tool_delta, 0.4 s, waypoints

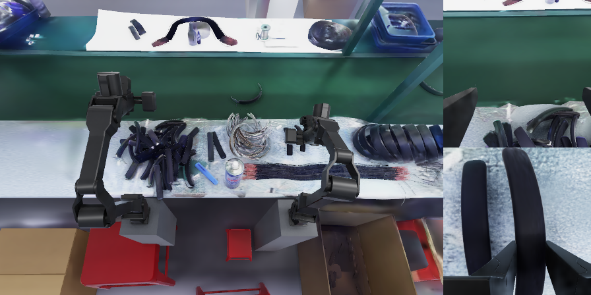R 364 910 501, 2 94 33, 100 0 -7, 20. L -298 684 547, 0 63 78, 100 1 0, 86. Camera 963, 1 89 45, 100 -2 0

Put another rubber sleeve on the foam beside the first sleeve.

R492500523500500499516 L500500500
